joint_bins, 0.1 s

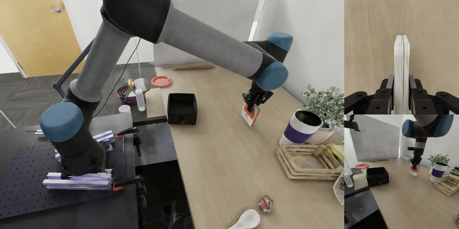R joints -188 -54 78 -114 -90 -97, 720 39 100, 0 0 -100, 100 0 0, 13. Camera 253 -451 577, 16 73 -67, 98 -22 0

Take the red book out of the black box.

128 128 128 127 128 128 0
